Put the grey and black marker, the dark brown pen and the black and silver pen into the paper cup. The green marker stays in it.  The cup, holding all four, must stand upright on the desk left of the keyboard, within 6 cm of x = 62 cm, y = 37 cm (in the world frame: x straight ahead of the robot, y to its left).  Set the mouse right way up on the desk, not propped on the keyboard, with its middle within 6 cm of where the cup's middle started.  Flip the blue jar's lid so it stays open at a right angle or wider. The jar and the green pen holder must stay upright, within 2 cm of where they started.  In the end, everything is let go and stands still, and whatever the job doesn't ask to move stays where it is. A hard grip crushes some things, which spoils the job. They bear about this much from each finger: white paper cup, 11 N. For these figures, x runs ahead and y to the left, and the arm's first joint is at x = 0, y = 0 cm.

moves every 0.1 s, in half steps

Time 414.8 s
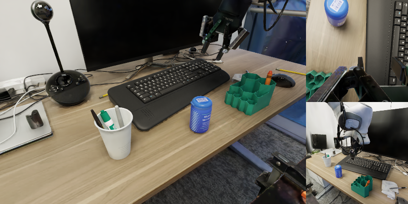C532 R542554390463592490432481571050e600432300

R586514548504478483500
R586516548504478483500
R586518548506478483500
R586522548506478483500
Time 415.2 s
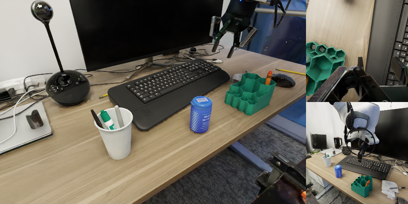C532 R555556400472596494424482562050e601435304

R586524548506478483500
R586528548506480483500
R586530550508480482500
R584534550508480482500
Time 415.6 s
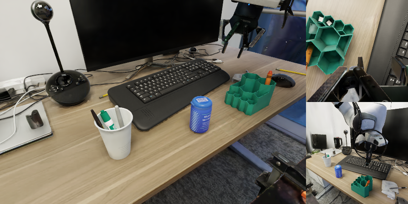C532 R566560408479598497417484554050e601438308

R583536553510480481500
R583540553510480481500
R581544554510480481500
R581546554510480481500
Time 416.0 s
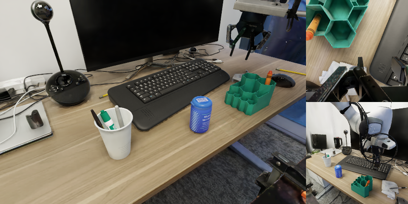C532 R577565416486599501412487546050e602443312

R581546554512480482500
R582546556512480482500
R584546555512480480500
R584546555510480481500
